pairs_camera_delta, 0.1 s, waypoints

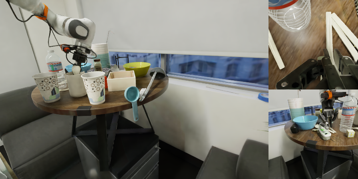R -362 -58 814, -33 93 14, -51 -30 80, 16. Camera 246, -5 -93 -37

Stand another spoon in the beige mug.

position x=-1 y=-2 z=-2 rotation rx=-0.1 ry=-0.2 rz=-0.2 grip=-15
